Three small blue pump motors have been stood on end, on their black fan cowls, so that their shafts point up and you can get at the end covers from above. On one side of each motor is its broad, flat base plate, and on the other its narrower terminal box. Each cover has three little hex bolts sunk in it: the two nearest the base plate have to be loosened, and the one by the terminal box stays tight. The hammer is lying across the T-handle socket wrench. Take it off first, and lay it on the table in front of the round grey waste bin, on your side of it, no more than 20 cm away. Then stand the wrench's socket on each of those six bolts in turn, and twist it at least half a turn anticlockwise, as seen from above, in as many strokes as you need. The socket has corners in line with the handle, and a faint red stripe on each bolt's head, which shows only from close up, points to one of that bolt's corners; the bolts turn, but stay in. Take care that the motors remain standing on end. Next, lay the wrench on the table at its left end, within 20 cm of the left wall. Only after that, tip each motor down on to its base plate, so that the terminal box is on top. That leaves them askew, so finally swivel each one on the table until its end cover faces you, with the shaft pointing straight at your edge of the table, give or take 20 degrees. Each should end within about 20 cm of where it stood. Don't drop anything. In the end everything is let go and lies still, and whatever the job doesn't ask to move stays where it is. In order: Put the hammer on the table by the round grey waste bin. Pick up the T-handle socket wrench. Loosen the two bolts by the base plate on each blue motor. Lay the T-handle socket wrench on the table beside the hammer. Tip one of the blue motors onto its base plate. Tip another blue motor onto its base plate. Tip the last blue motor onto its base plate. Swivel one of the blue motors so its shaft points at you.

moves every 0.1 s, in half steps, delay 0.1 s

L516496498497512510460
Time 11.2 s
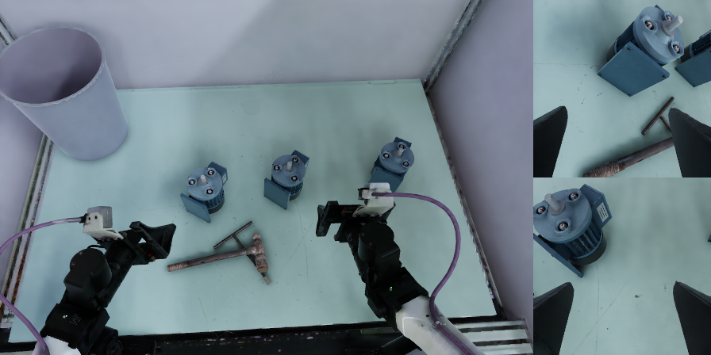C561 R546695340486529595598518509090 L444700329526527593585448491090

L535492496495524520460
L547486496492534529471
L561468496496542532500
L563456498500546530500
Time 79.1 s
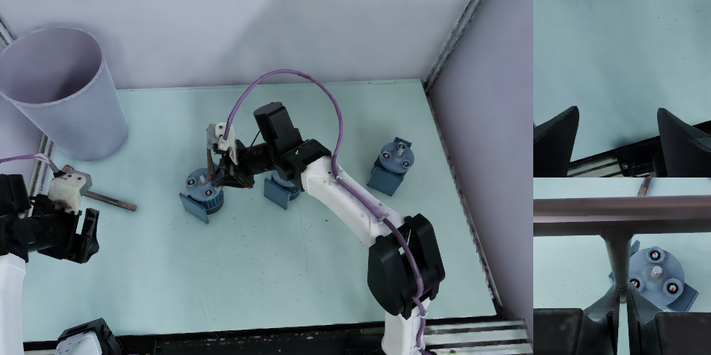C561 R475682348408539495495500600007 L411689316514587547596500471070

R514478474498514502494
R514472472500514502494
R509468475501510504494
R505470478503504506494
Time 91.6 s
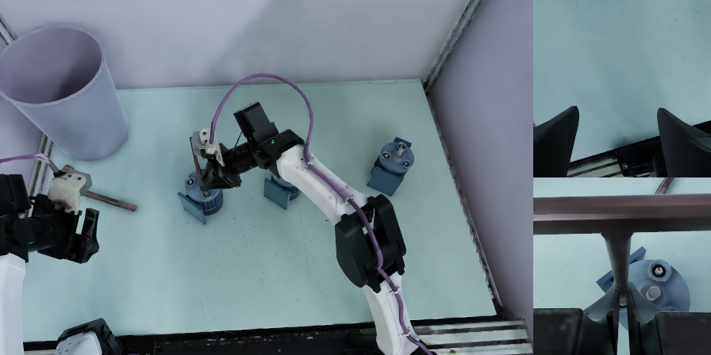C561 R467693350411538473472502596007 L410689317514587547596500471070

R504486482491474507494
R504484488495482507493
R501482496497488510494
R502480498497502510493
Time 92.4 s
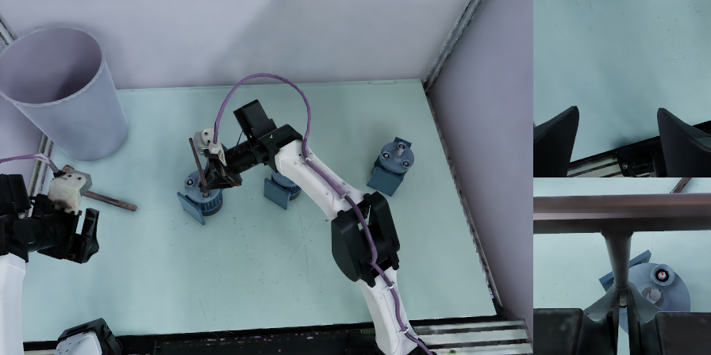C561 R467692349411534470469502595007 L410689317514587547596500471070

R508384487515504512494
R517392480513512510494
R524414473505522505494
R528446471498530500494
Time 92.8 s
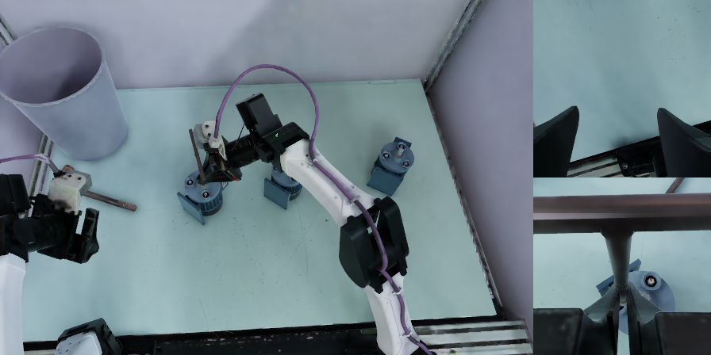C561 R469683348409533477474496596007 L410689317514587547596500471070

R525462479494538497494
R522468487494538497494
R518468488496536497494
R511462489498532500494
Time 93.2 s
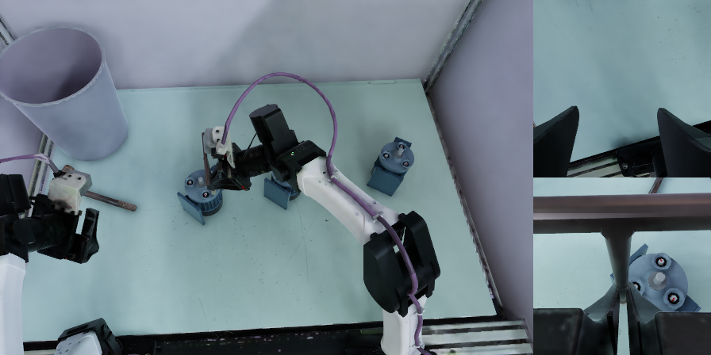C561 R474684346407537492491500600007 L410689317514587547596500471070

R511462489500530500494
R511464489500528500494
R515466490498528500494
R511466491500522500494
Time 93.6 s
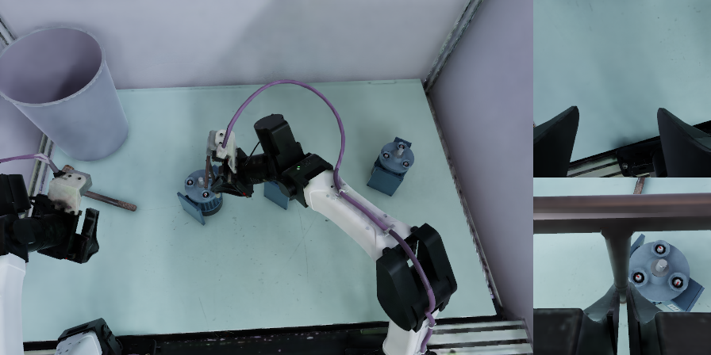C561 R475683344408539504505502600007 L410689317514587547596500471070

R507468493500516502494
R503468494502508502494
R501470492
R501472490
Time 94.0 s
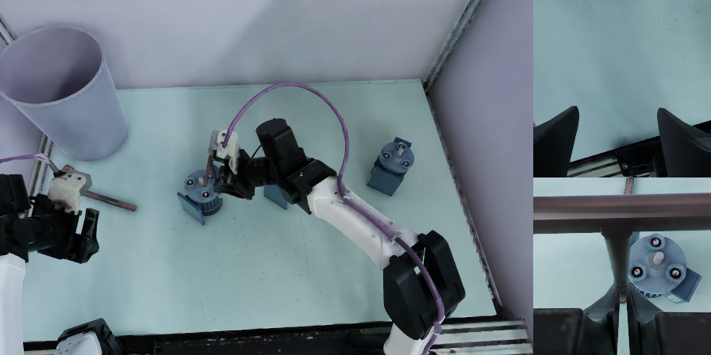C561 R476683345409540510511502599007 L410689317514587547596500471070

R501472490
R501472490
R501478492
R501490494
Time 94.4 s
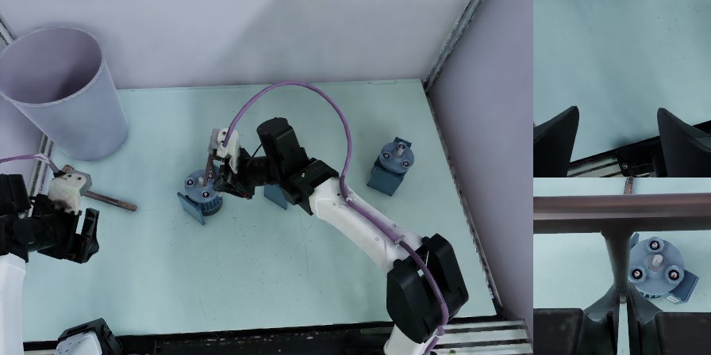C561 R476679344408539511512501599007 L410689317514587547596500471070

hold
R500508498
R500508498
R500508498
R500506500
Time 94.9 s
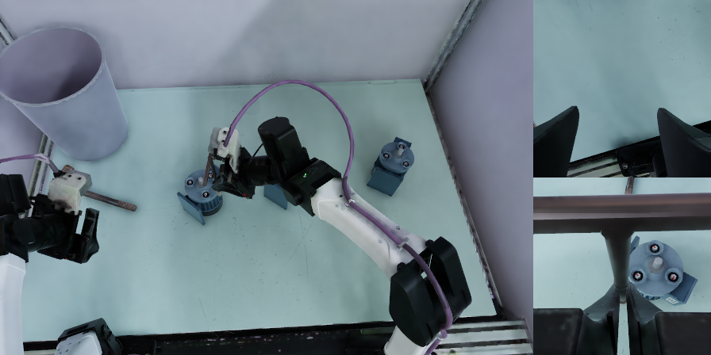C561 R476678344408538511512501599007 L410689317514587547596500471070

R500506500
R500504500
hold
hold
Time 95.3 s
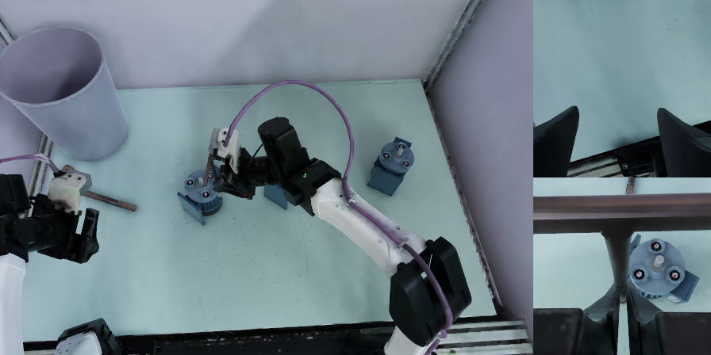C561 R477679343409539510512502599007 L410689317514587547596500471070

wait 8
R494496513500512500494
R490492527502526500493
R487486539502538502494
R486480549504546503494
R483480552506554503494
R481484554506558503494
